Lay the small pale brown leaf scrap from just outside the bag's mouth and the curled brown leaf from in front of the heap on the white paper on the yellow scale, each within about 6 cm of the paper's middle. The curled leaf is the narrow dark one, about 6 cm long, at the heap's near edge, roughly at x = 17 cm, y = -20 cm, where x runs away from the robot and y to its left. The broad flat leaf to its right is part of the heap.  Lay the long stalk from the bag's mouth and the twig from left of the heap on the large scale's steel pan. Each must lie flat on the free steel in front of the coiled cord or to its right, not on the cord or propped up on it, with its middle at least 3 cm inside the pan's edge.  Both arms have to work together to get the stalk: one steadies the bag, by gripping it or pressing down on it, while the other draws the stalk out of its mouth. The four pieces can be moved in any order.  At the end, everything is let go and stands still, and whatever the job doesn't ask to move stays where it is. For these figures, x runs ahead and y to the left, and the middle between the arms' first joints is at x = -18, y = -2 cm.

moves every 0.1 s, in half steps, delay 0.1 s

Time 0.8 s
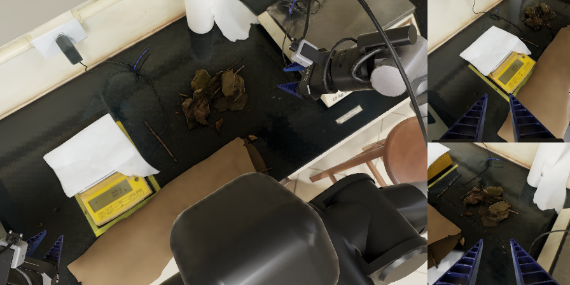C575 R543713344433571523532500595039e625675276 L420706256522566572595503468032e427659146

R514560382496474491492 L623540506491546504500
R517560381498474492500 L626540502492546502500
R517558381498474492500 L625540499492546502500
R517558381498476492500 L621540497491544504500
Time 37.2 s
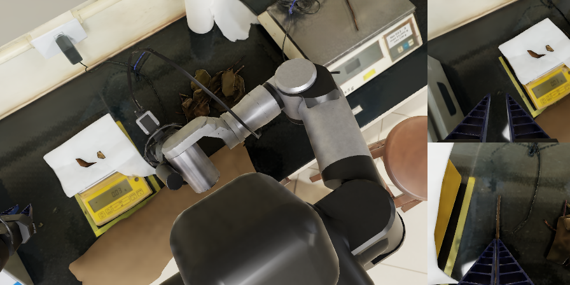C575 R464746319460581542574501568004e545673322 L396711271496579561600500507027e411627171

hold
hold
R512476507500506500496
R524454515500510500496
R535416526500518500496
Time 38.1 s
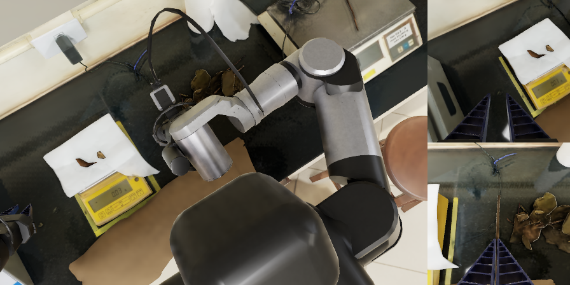C575 R479723327471582549586500551004e553660326 L396711271496579561600500507027e411627171

R600436555501530503496
R616468555500528500496
R619486555500528500496e610456490
R625500553500528500496e612456478
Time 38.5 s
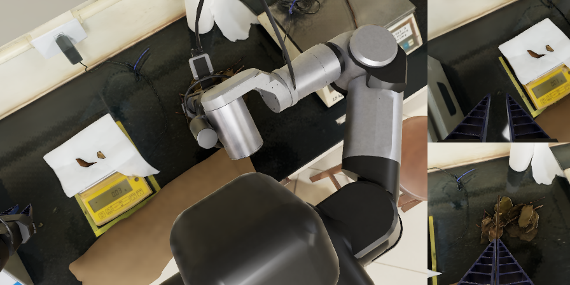C575 R500712338481582555595501531004e571651327 L396711271496579561600500507027e411627171

R625500556501528498496
R625502553498528499496
R624500555500526500496
R625500556500528500496
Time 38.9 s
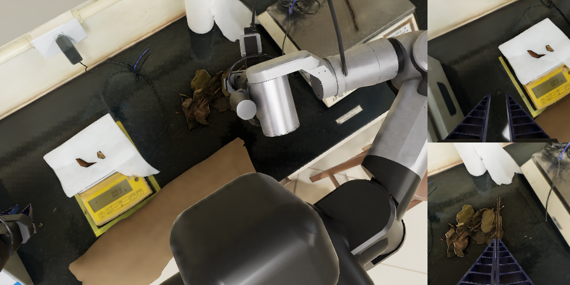C575 R526712350493582557599500512004e593642320 L396711271496579561600500507027e411627171

R625500553500528500496
R627498557500528500496
R627502557500530500496
R629504558500530500496
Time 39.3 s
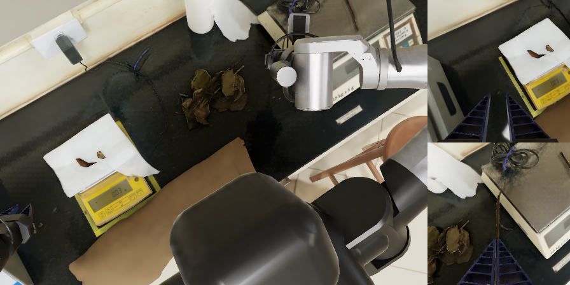C575 R552712361504582558600501492004e608633308 L396711271496579561600500507027e411627171

R629504558498530499496
R611522575498528499496
R590542591500524500496
R561552580500518500496
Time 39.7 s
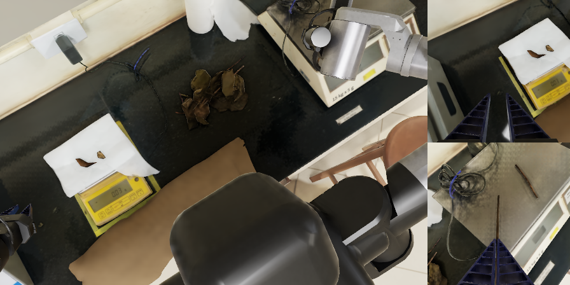C575 R575715375515582555596500474004e612629302 L396711271496579561600500507027e411627171

R541548567501514498496
R518542539500506500496
R508534517
R504518505e501520506
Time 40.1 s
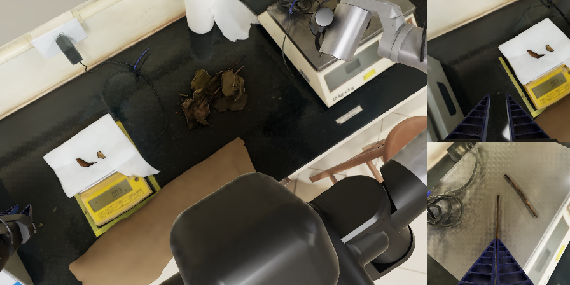C575 R581724386519582554594500466004e609636308 L396711271496579561600500507027e411627171

R502506501e502514501
hold
hold
hold
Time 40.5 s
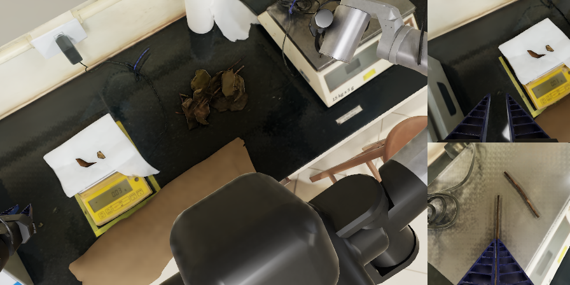C575 R582726386519582554594500466004e610638308 L396711271496579561600500507027e411627171

R499500502501500498514
R499500502500500500514
R497500501500500500511
hold
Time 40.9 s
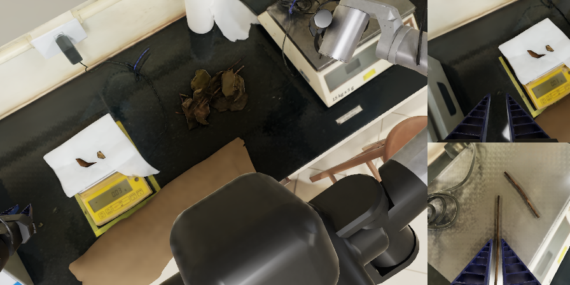C575 R582726387519582554594500466017e609638308 L396711271496579561600500507027e411627171

hold
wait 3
R500498500
R499480494
R497464489
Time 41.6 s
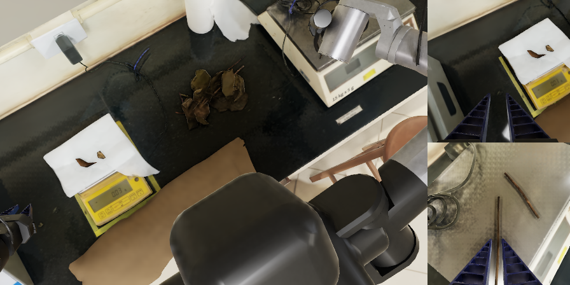C575 R582725386520582554594500466018e610638308 L396711271496579561600500507027e411627171

R495442485
R493432481
R494442487
R496460491
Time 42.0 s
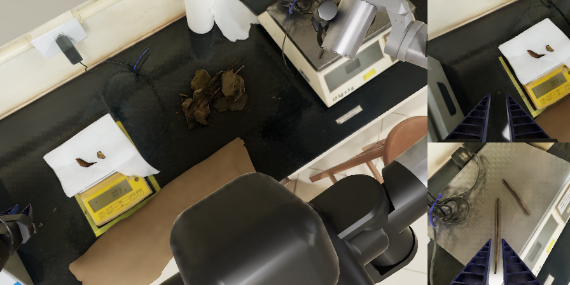C575 R581714383520582554594500466018e611633305 L396711272496579561600500507027e411627171

R500482493
R499492497
R501500498
hold
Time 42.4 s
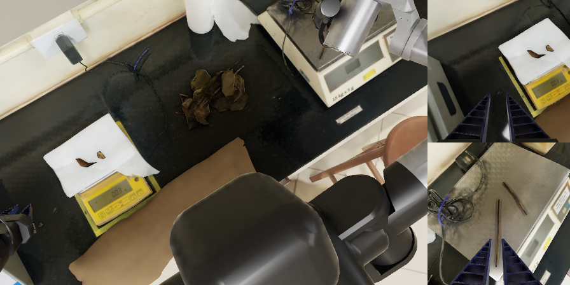C575 R580711382520582554594500467018e611631304 L396711272496579561600500507027e411627171

hold
hold
hold
hold
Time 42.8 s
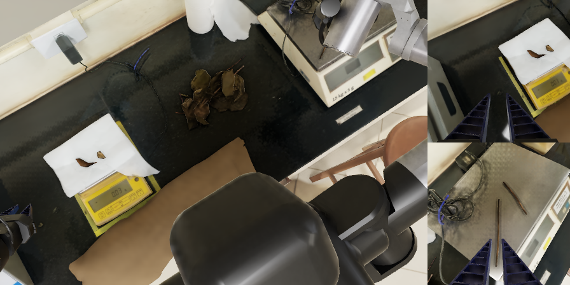C575 R580711382520582554594500466018e611631304 L396711272496579561600500507027e411627171

hold
hold
hold
hold
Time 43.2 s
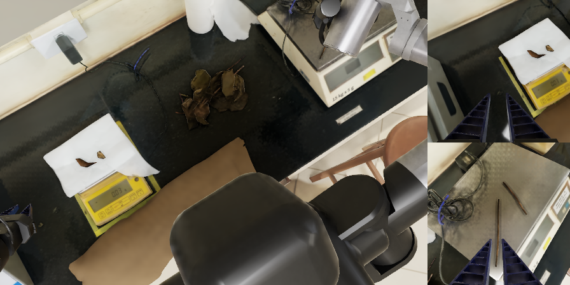C575 R580711382520582554594500466018e611631304 L396711272496579561600500507027e411627171

hold
hold
hold
hold
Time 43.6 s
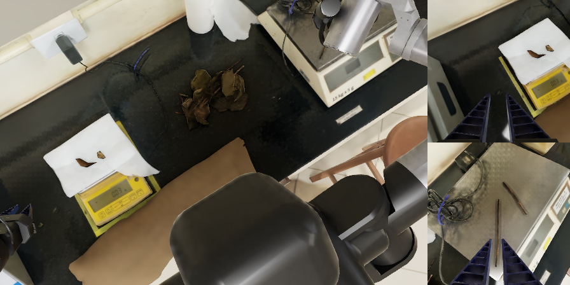C575 R580711382520582554594500466018e611631304 L396711272496579561600500507027e411627171

done
